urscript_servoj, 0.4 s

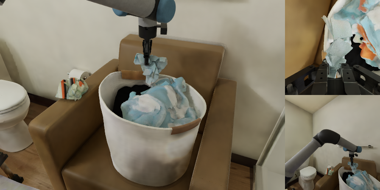R joints -205 -43 64 -110 -90 50, 759 -205 93, -1 1 -100, -97 -26 0, 17. Camera -34 -466 467, 78 28 -56, 33 -94 0
servoj([-3.5775, -0.7528, 1.1097, -1.9200, -1.5694, 0.8746])
rq_move(205)

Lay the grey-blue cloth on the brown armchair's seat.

servoj([-3.5733, -0.8019, 1.1230, -1.8919, -1.5705, 0.8787])
rq_move(255)
